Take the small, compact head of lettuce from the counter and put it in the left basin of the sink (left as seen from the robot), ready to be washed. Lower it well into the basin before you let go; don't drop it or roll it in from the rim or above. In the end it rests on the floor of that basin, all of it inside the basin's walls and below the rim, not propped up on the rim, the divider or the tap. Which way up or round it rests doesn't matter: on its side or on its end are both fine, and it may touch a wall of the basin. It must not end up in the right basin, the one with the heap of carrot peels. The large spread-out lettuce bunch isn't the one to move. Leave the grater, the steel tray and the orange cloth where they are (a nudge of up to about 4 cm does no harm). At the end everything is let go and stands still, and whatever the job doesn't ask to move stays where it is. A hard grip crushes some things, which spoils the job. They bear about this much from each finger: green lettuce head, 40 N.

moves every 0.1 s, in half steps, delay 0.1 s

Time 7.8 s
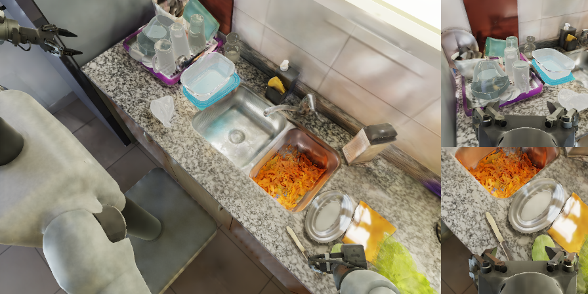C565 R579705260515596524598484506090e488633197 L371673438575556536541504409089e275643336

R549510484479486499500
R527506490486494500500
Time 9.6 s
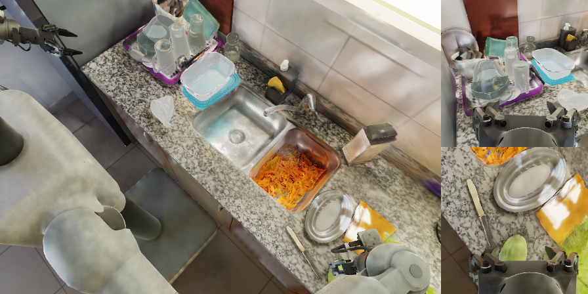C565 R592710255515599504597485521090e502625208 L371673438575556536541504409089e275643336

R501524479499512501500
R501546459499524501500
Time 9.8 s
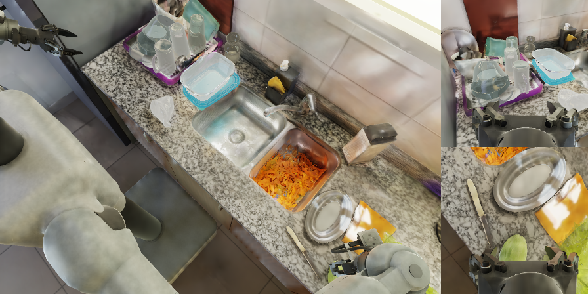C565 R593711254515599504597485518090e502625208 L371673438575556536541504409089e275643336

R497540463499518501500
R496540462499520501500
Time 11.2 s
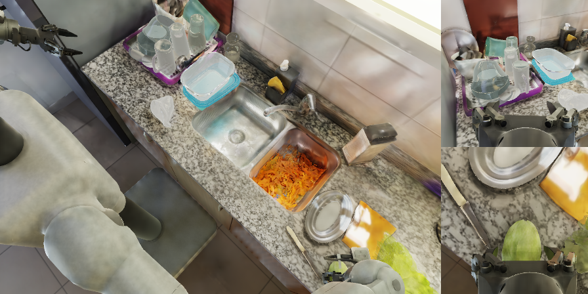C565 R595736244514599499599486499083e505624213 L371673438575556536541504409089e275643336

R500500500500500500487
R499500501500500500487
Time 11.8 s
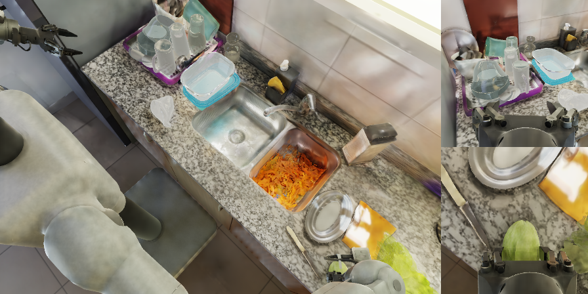C565 R595735244515599499599485499060e505624213 L371673438575556536541504409089e275643336

R497502500501500501487
R497502500500500500487
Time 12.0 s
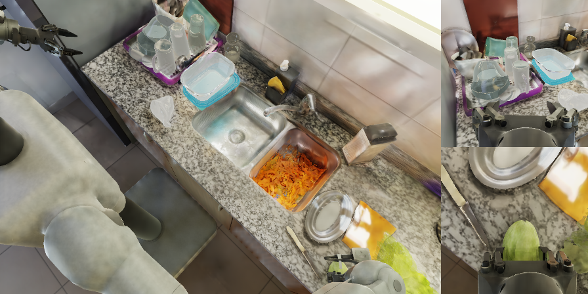C565 R595735244514599500599486499057e505624213 L371673438575556536541504409089e275643336

R497502500499500501487
R497502500500500500487
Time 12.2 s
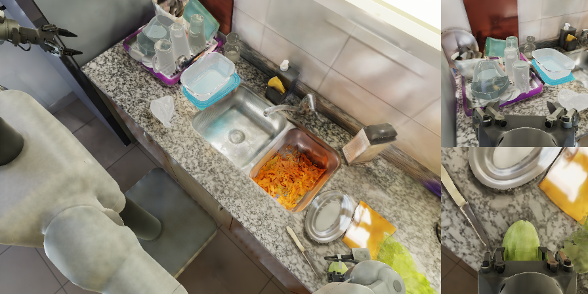C565 R595735244515599500599485498055e505624213 L371673438575556536541504409089e275643336

R499502499500500500494
R499502499500500500494
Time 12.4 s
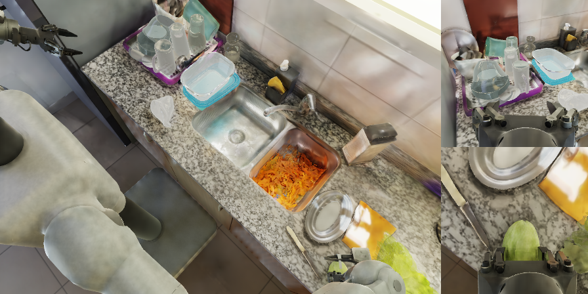C565 R595735244515599500599485498055e505624213 L371673438575556536541504409089e275643336

R499478499500500500494
R499456499500500500504
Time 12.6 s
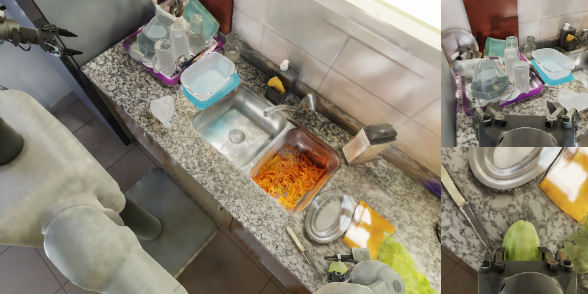C565 R593735243513599499599487499055e505624212 L371673438575556536541504409089e275643336

R499424516
R496402533
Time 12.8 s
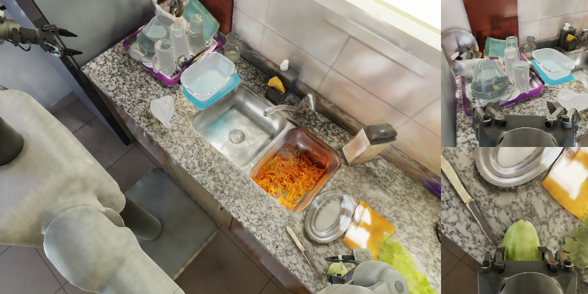C565 R592729243512599497599488499055e503624210 L371673438575556536541504409089e275643336

R503432531504500496500
R511470517504500496500
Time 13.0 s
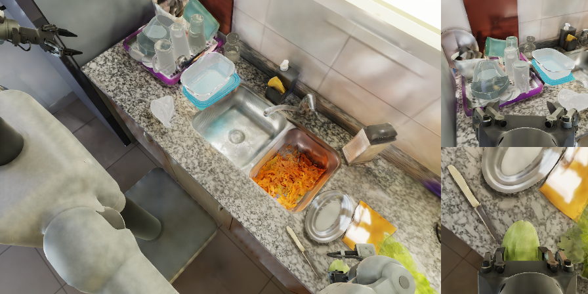C565 R592721247513599499599487499055e501625208 L371673438575556536541504409089e275643336

R507494501
R507494501
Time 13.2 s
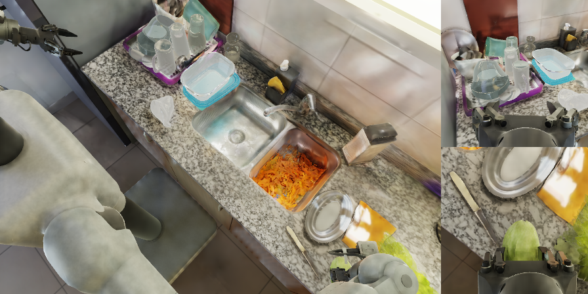C565 R591721247513599499599487498055e501625208 L371673438575556536541504409089e275643336

R508494500
R508494500
R507496501
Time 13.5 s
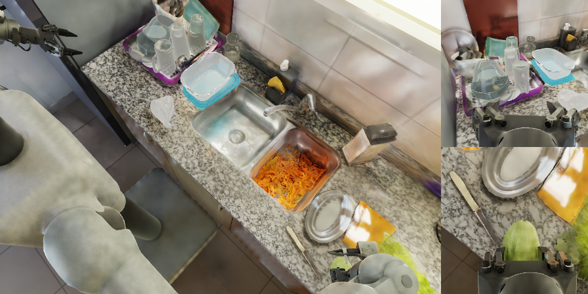C565 R592720247513599499599487498055e501625208 L371673438575556536541504409089e275643336

R504498501
hold
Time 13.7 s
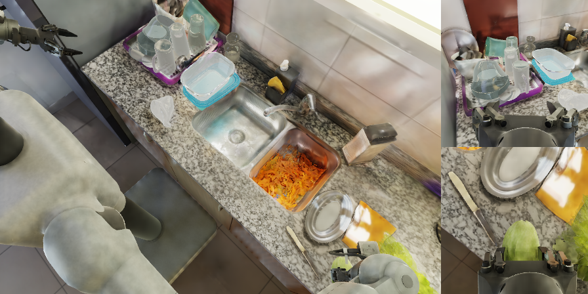C565 R592720247514599499599486498055e501625208 L371673438575556536541504409089e275643336

hold
R486498525501492499500
R470498552501484499500
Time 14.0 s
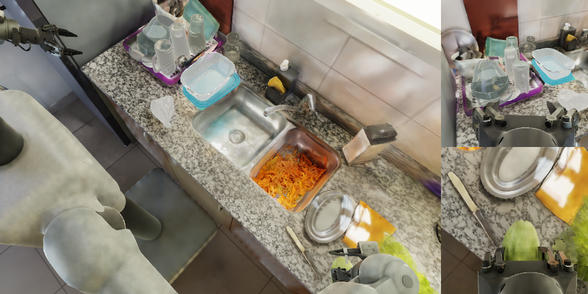C565 R592720248515599500599485500055e501625208 L371673438575556536541504409089e275643336

R473500544503488500500
R473500544501488499500
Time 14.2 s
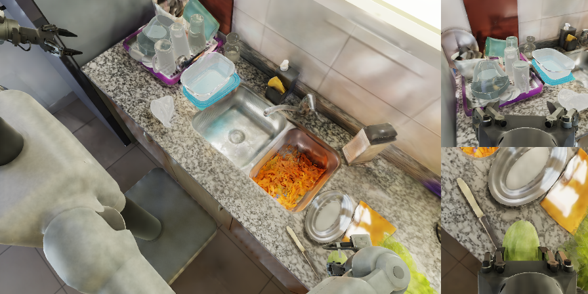C565 R589720253515599501599485505055e500625207 L371673438575556536541504409089e275643336

R466500551501484499500
R458500568503480500500
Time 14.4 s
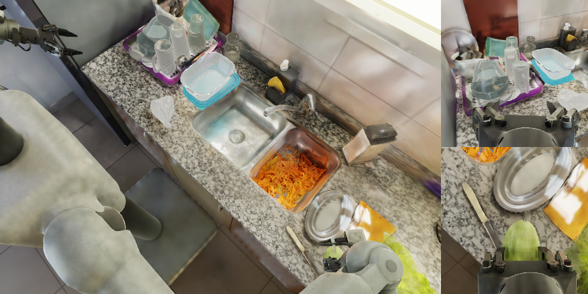C565 R586720258515599502598485510055e500626206 L371673438575556536541504409089e275643336

R473500544501486499500
R472500543501486499500
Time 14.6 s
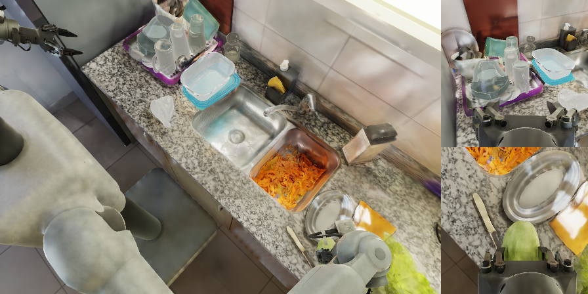C565 R582720263515599504598484516055e499626206 L371673438575556536541504409089e275643336

R466500554503484497500
R459500567503480497500
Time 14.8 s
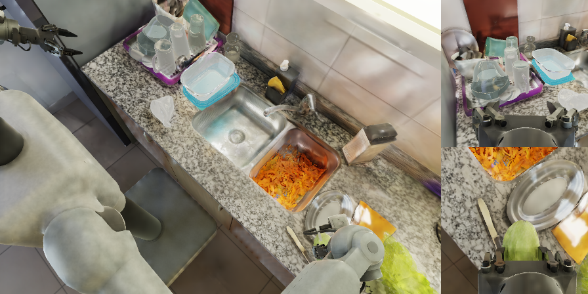C565 R580720268516599505596483521055e499626206 L371673438575556536541504409089e275643336

R470500544501486499500
R469502543500486500500
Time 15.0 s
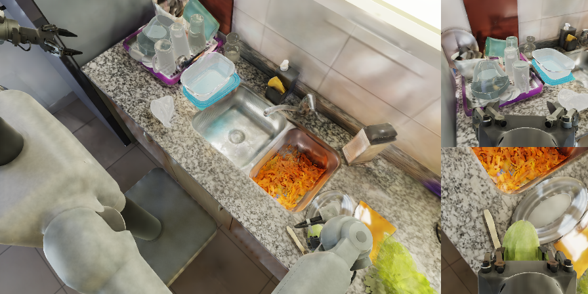C565 R576720273516598507595482526055e499626206 L371673438575556536541504409089e275643336

R465502555501484499500
R456502567501480499500
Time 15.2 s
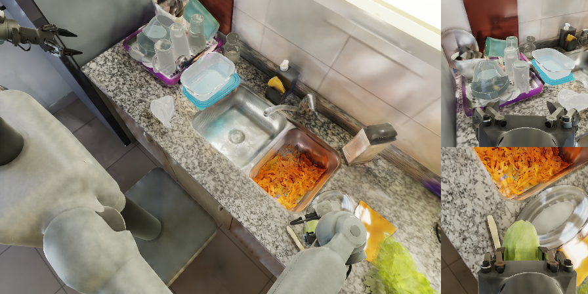C565 R574719279517598508593481530055e500626206 L371673438575556536541504409089e275643336

R468504544500486500500
R468504544500486500500
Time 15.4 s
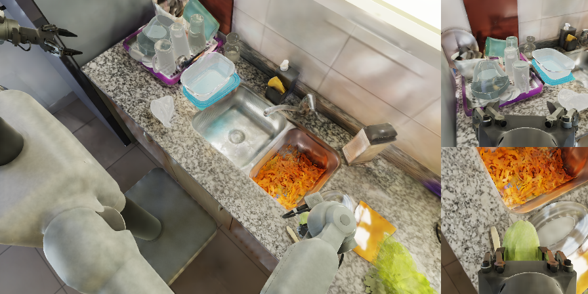C565 R570719284517598510591481536055e500625207 L371673438575556536541504409089e275643336

R463504554501484499500
R455502565503480500500
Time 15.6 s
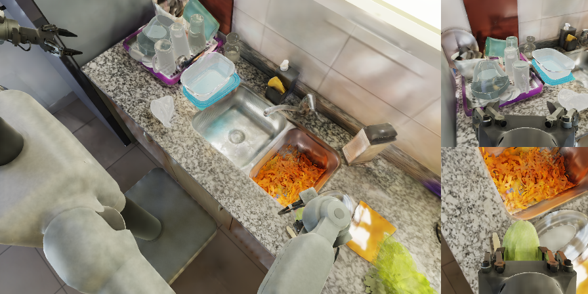C565 R567719289518598511589479540055e501625208 L371673438575556536541504409089e275643336

R465504544501486501500
R468504544500486500500
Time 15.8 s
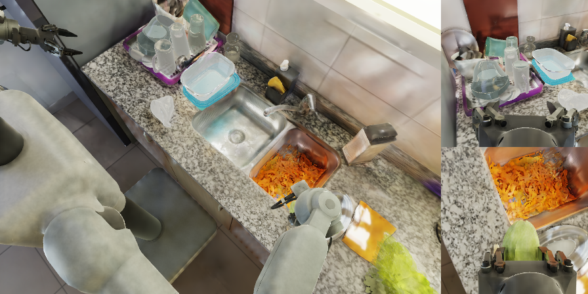C565 R564719294517598513587479545055e502624209 L371673438575556536541504409089e275643336

R462504555500482500500
R454502567500480500500
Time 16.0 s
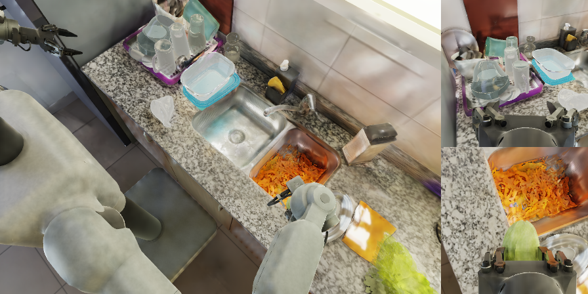C565 R561719299517598514584478549055e504624211 L371673438575556536541504409089e275643336

R468504544500486500500
R466504543500486500500
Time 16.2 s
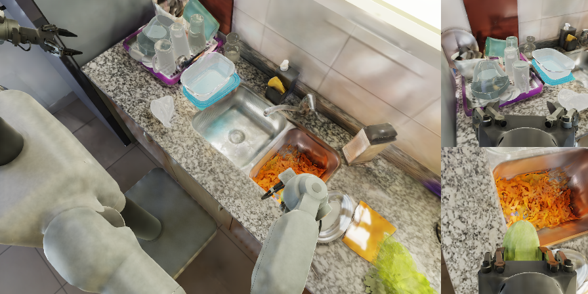C565 R558719304516597516581478554055e505623213 L371673438575556536541504409089e275643336

R461504554501482499500
R452504565501478499500
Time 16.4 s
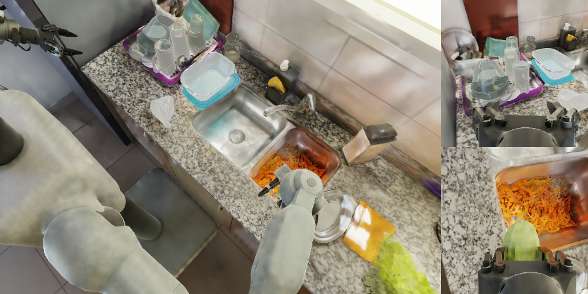C565 R555719309516597517578477558055e507622215 L371673438575556536541504409089e275643336

R465504544500486500500
R466504543500486500500
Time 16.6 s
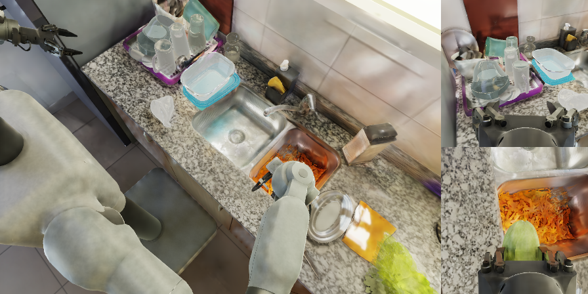C565 R551719314516597518575476562055e508621217 L371673438575556536541504409089e275643336

R462504552500484500500
R452504565501480501500
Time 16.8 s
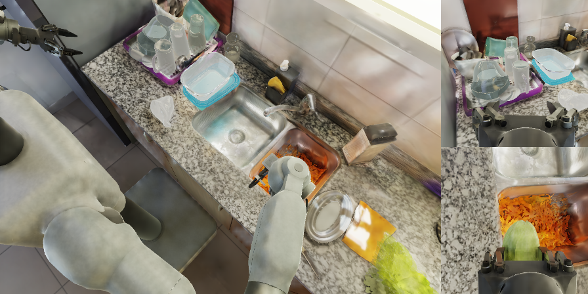C565 R549719319515597520571475566055e510620220 L371673438575556536541504409089e275643336

R466504545500486500500
R468502544501486499500
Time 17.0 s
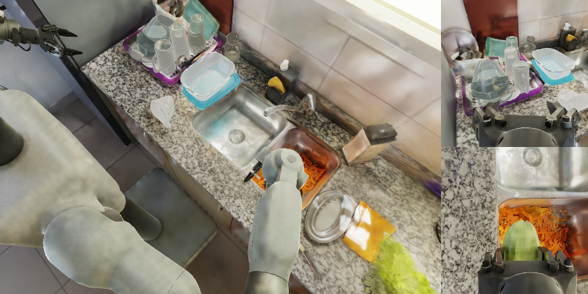C565 R545719324514597521568475569055e512619223 L371673438575556536541504409089e275643336

R462502555501482499500
R455502565501478499500
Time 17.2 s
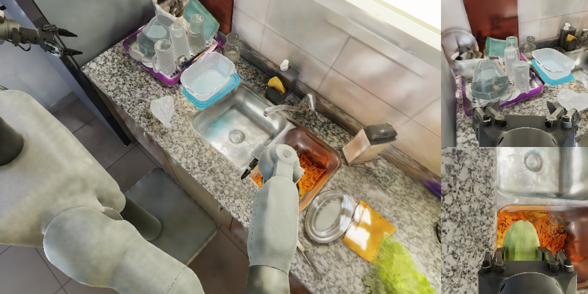C565 R542719329514596522564474573055e514619226 L371673438575556536541504409089e275643336

R468504547500486500500
R466504545500486500500
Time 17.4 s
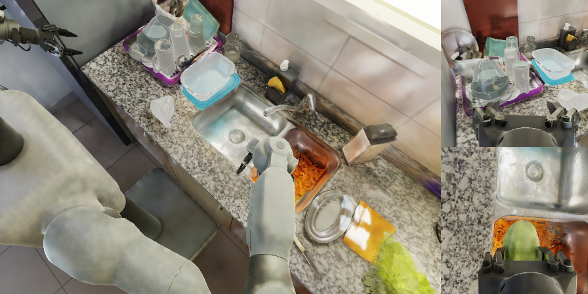C565 R539719335513596524559473576055e516618230 L371673438575556536541504409089e275643336

R463504554501482499500
R458502565501480499500
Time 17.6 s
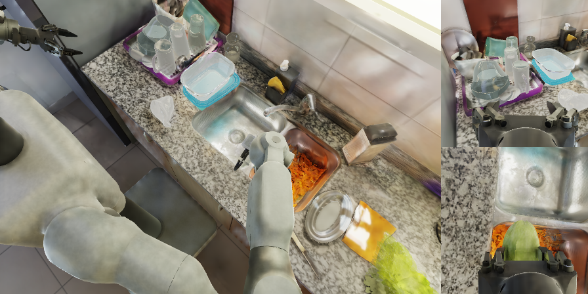C565 R536719340513596525555472579055e517617234 L371673438575556536541504409089e275643336

R468504544500486500500e514486542
R469502545500486500500
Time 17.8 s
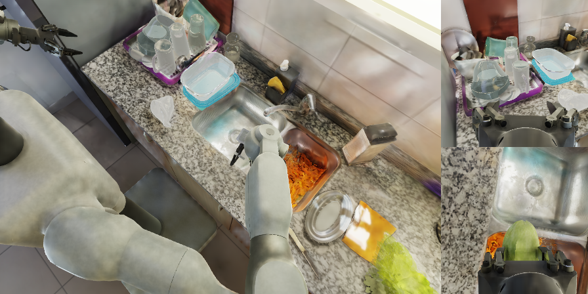C565 R532719345512596526550472582055e519616238 L371673438575556536541504409089e275643336

R469502554501484499500
R461500568501480499500
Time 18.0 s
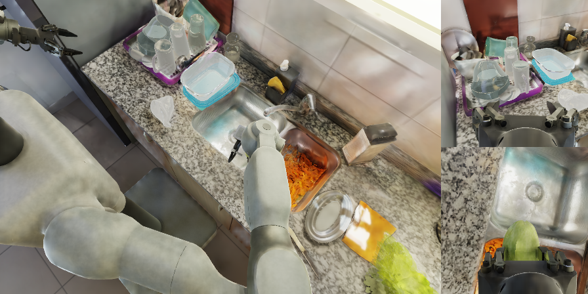C565 R530719350511596527546471584055e520615243 L371673438575556536541504409089e275643336

R470504544500486500500
R472504545501486499500
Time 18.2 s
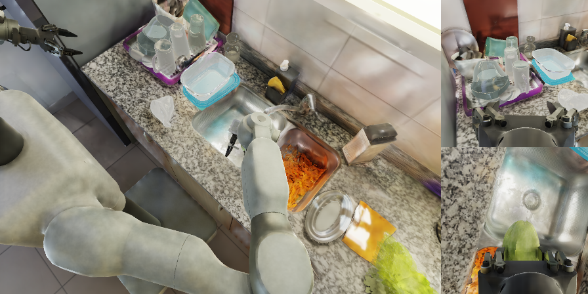C565 R527719356510595528541470586055e521614247 L371673438575556536541504409089e275643336

R468506555501484499500
R461504568501480499500
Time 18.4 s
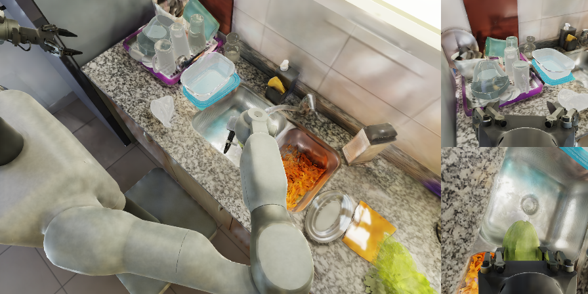C565 R524719361509595529536469588055e522614252 L371673438575556536541504409089e275643336

R473502547500486500500
R475508545500486500500
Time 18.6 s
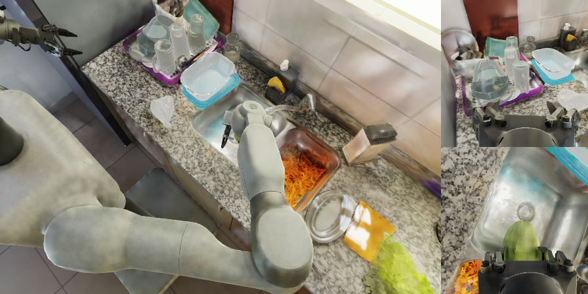C565 R522719366508595531531469590055e523614257 L371673438575556536541504409089e275643336

R470514555501484499500
R462516567501482499500
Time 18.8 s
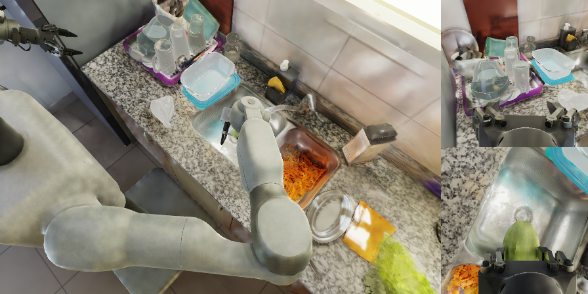C565 R519720372507595532526468591055e523614262 L371673438575556536541504409089e275643336

R473512544499486499500
R479524541500486497500
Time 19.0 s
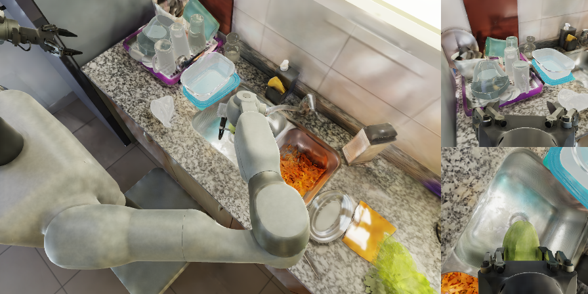C565 R516721377505595532521468592055e523614268 L371673438575556536541504409089e275643336

R478540548501484499500
R470550552500480500500
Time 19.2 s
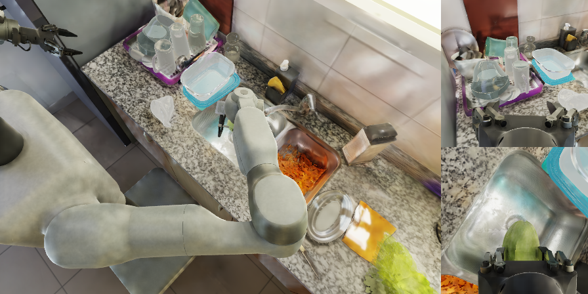C565 R515724382504594533515466593055e523615273 L371673438575556536541504409089e275643336

R479536533500488500500
R485544524499490499500
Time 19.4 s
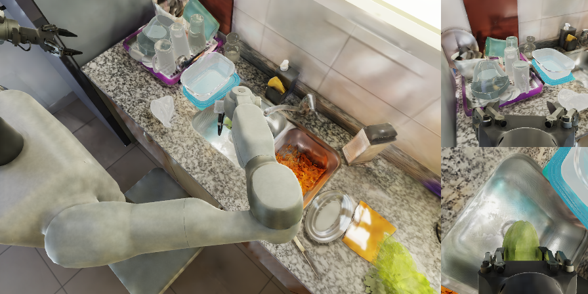C565 R513728386503594534510466594055e523617277 L371673438575556536541504409089e275643336

R489560525500486497500
R487574527500484500500
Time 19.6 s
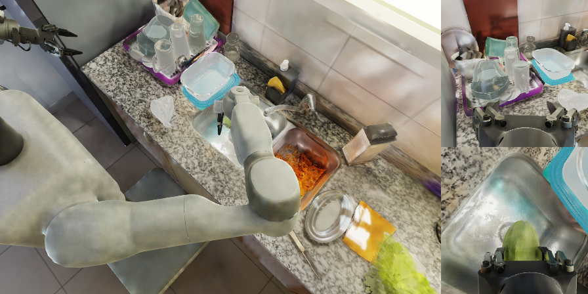C565 R512732389502594535505465594055e522619281 L371673438575556536541504409089e275643336

R489554514499490501500
R496556507
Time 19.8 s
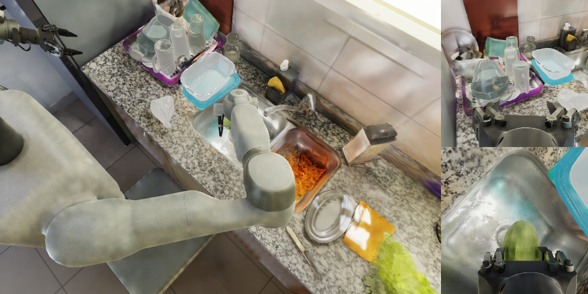C565 R511738391500594534502466594055e522622284 L371673438575556536541504409089e275643336

R496566510
R494582506
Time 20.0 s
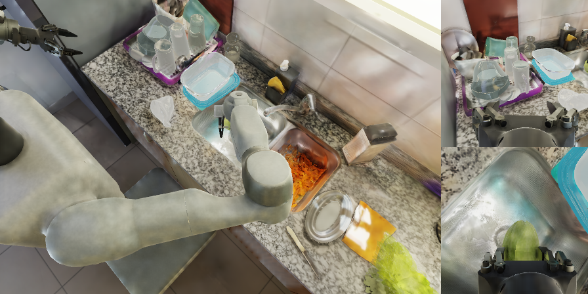C565 R512743393501594535501465594055e521625287 L371673438575556536541504409089e275643336

R493558501
R494558503
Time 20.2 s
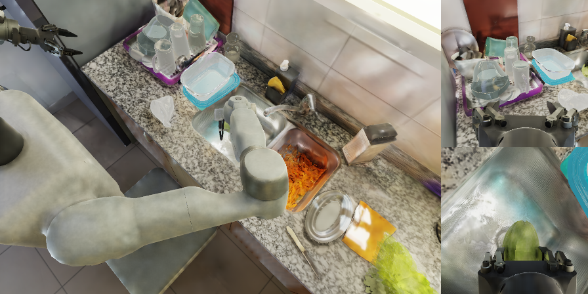C565 R511750393500594534501466594055e520629289 L371673438575556536541504409089e275643336

R499566507
R497576503
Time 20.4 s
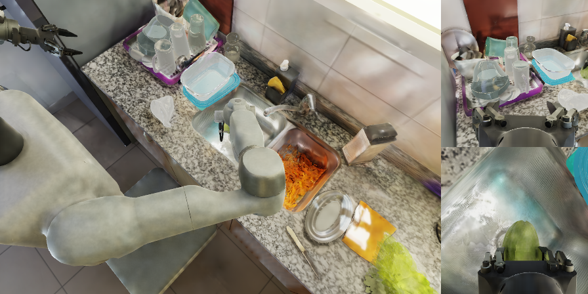C565 R512755395501594535501465594055e520632292 L371673438575556536541504409089e275643336

R494558500
R496548501
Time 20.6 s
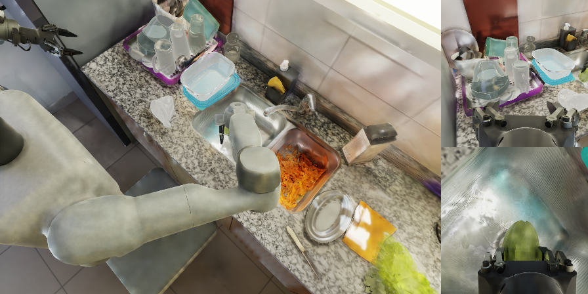C565 R512761395500594534501465594055e518635294 L371673438575556536541504409089e275643336

R494542503
R496540499
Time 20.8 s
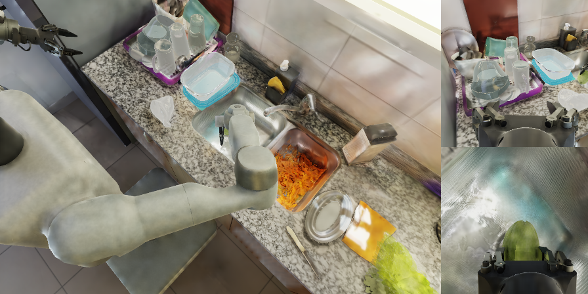C565 R512765396501594535501465594055e518638295 L371673438575556536541504409089e275643336

R494532500
R497526500
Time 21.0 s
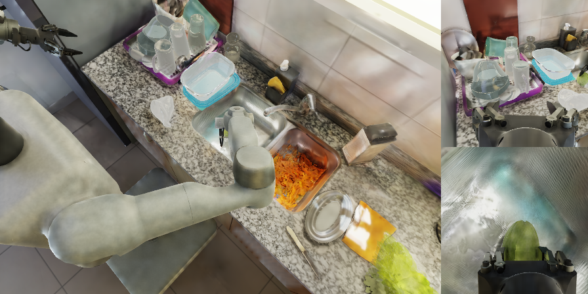C565 R512768396500594535501465594055e517639296 L371673438575556536541504409089e275643336

R497522500
R496518499
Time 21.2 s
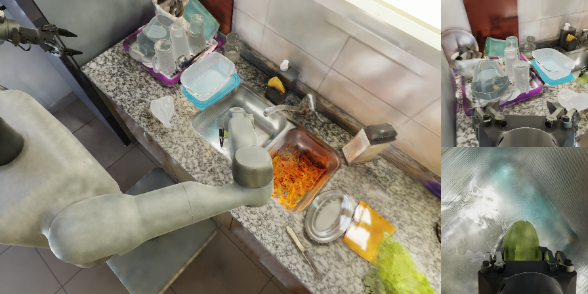C565 R512770396500594535501465594055e516641297 L371673438575556536541504409089e275643336

R496516499
R496516499
